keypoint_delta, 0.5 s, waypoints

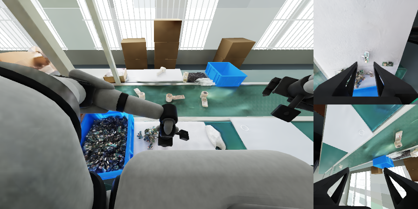R 489 255 275, 41 81 42, -71 0 70, 89. L 41 512 211, 0 100 -1, -6 -1 -100, 42. Base. Camera 553, 0 72 69, 100 0 0

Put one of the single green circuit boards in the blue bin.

L500511493498499492501501501 B500500500
